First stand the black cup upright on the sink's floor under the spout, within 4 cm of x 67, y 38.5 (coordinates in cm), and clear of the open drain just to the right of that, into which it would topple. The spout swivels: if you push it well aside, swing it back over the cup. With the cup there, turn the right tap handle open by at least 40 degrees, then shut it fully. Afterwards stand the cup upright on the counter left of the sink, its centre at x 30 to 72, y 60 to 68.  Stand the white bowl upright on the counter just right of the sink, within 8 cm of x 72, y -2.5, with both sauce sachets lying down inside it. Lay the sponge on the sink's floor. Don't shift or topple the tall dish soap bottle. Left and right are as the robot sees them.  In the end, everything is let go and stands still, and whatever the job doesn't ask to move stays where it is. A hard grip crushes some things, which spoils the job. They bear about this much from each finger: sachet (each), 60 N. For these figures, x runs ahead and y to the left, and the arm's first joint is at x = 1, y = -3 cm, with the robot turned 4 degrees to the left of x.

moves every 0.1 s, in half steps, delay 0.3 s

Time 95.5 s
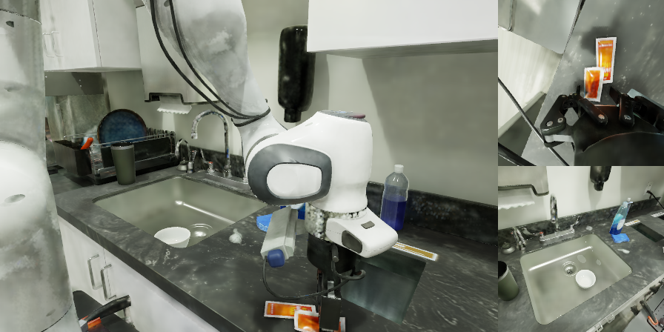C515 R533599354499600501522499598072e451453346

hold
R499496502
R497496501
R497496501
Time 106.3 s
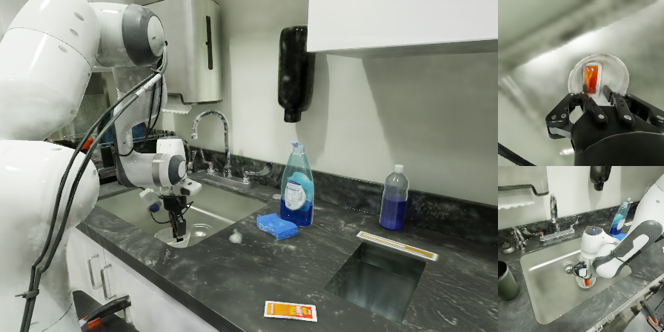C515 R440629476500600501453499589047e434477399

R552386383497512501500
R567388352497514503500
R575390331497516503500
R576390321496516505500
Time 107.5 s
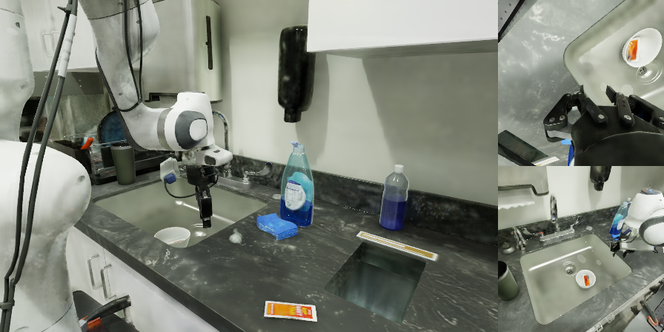C515 R472594435504600501474500597063e433450357

R583498332503522499500
R587498338505520498500
R589496340505518498500
R588492342505516498500
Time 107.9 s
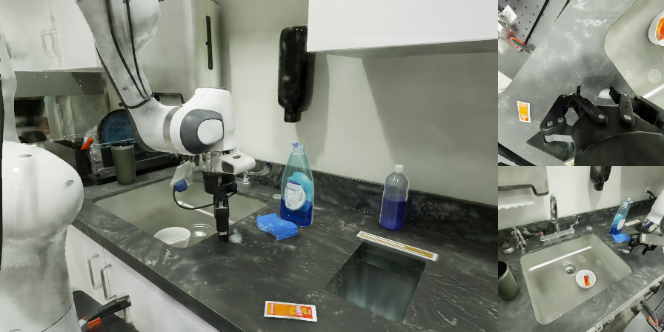C515 R487592411503600500490501600072e431448345

R589490345505516498500
R588488349505514498500
R581486363505512498500
R576486376503508497500
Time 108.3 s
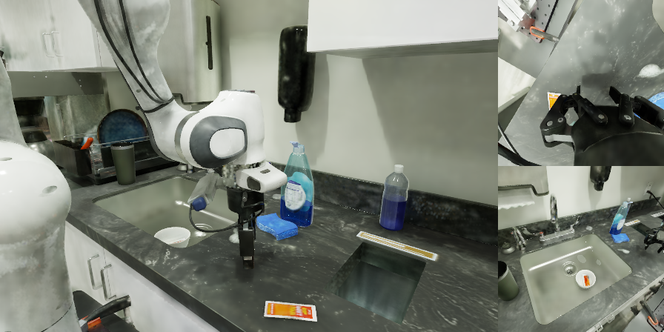C515 R503592388504600500503500600072e432448338

R560486409503504497500
R544490435
R523494464
R510498482
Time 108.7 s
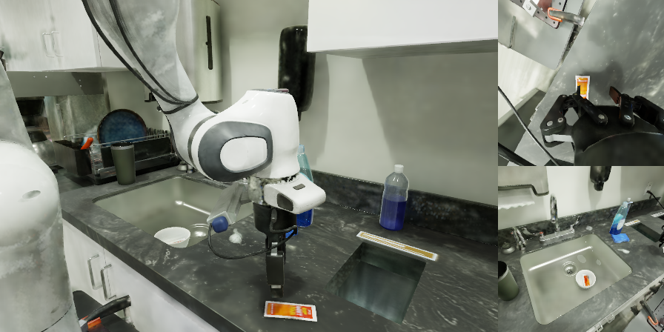C515 R515591367506600501513498599072e433448334

R503502492
R502502494
R502502494
R501500496
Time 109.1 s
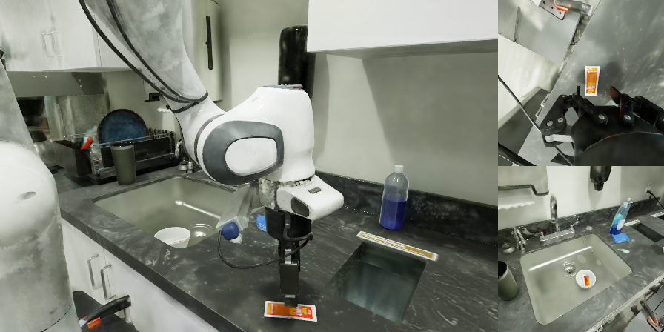C515 R519590362507600502514497599072e433448333

hold
hold
hold
hold
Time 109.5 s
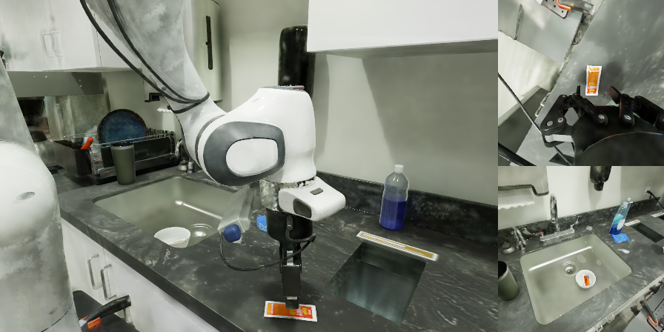C515 R520590361507600502512498599072e433448333

hold
hold
hold
hold
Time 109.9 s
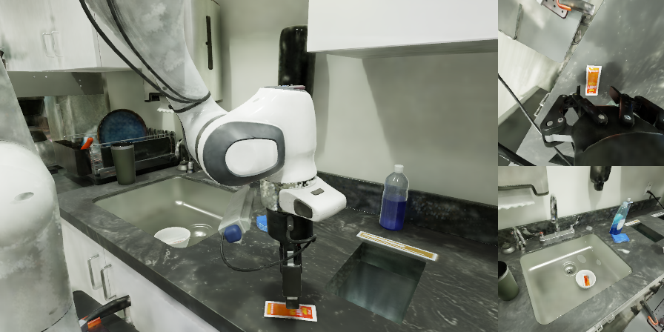C515 R520590361506600502512497599072e433448333

R498512499499502502500
R497522501499502504500
R497538503497502508500
R499548504497500508500
R502546505495500507500
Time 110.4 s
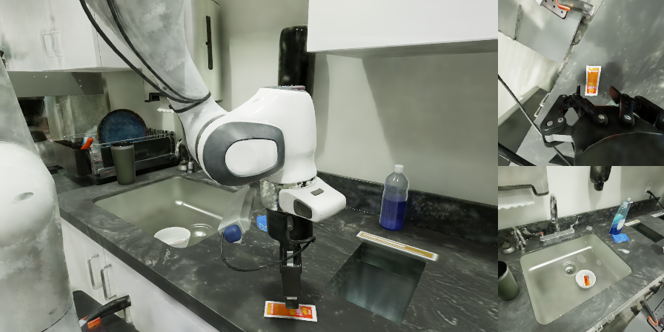C515 R519591361506600502512497599072e434448334

R506542506496498505500
R509534505
R509528505497498503500
R507518505
